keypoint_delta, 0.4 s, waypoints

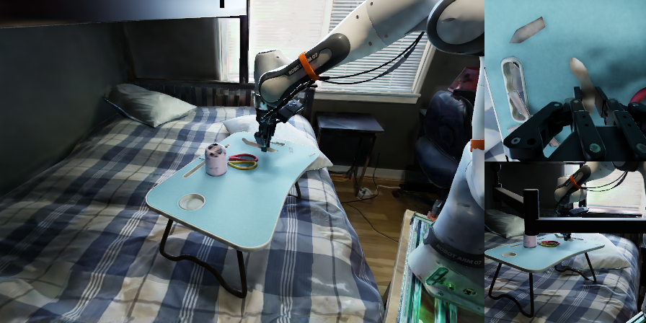R 90 448 832, 4 100 6, -53 7 -85, 23. Camera 734, 0 52 85, 100 0 0

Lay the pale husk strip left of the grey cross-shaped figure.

R499505499490502484511500516
